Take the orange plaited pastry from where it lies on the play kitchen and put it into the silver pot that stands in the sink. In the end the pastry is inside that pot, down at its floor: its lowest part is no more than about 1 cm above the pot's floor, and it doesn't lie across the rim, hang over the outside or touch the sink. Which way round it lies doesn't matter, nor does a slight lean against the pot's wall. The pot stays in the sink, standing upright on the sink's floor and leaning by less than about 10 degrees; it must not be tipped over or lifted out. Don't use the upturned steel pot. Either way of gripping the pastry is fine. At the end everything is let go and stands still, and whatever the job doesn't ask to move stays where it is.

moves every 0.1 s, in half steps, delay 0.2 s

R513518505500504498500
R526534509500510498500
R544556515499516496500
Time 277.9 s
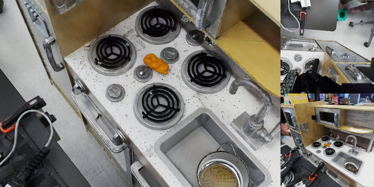C564 R432616355478597511430476567084e384526248

R557572519497520496500
R556568515497518496500
R561572516497520495500
R562572516497520495500
R565576517496522493500
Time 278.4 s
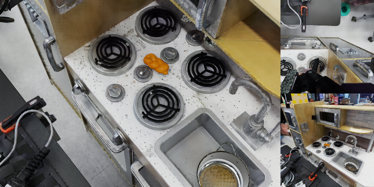C564 R440627358480597513435477573084e388525254

R551558512497518495500
R551560512497518495500
R554564513496518493500
R562572516496520493500
R549558512497516495500
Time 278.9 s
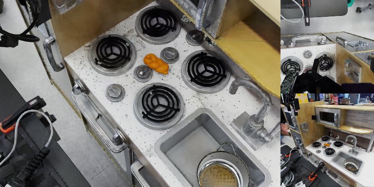C564 R448638360483598514442479579084e395524261

R552562514495518495500
R557564517497520495500
R564568522496522493500
R552554522497516495500
R554558524497516495500
